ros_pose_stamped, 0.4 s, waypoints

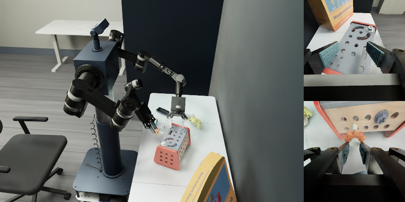R 364 -106 132, 49 -9 -86, -32 -94 -8, 26. L 512 -143 196, -1 -79 -62, -100 0 1, 67. Camera 478 -1311 1198, -9 82 -56, 99 11 0
right_pose: {position: {x: 0.3635, y: -0.1062, z: 0.1322}, orientation: {x: 0.951, y: -0.170, z: 0.260, w: 0.002}}
right_gripper: {position: 0.0259}
left_pose: {position: {x: 0.5117, y: -0.1425, z: 0.1964}, orientation: {x: 0.636, y: -0.635, z: 0.308, w: 0.312}}
left_gripper: {position: 0.0667}

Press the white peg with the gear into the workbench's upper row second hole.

right_pose: {position: {x: 0.3635, y: -0.1064, z: 0.1323}, orientation: {x: 0.950, y: -0.169, z: 0.261, w: 0.002}}
right_gripper: {position: 0.0115}
left_pose: {position: {x: 0.5095, y: -0.1430, z: 0.1853}, orientation: {x: 0.636, y: -0.635, z: 0.308, w: 0.313}}
left_gripper: {position: 0.0682}
